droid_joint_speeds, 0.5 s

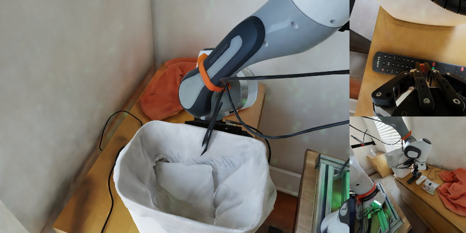R joints 3 11 -14 -144 35 139 34, 410 -26 49, -10 36 -93, 96 27 0, 14. Camera 289 441 744, 29 -64 -71, -91 -41 0

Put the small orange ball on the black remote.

[-0.02, 0.00, 0.01, 0.00, 0.00, 0.00, -0.01, 0.70]
